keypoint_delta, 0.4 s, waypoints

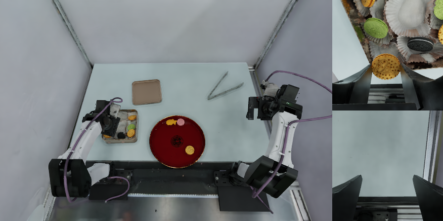R 413 757 416, 1 83 56, 100 0 -1, 85. L -324 872 386, -12 93 35, 95 21 -23, 47. Camera 959, -2 86 51, 100 2 0

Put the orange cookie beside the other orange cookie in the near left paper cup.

R500500500499500500499501500 L498519505493496508514501503
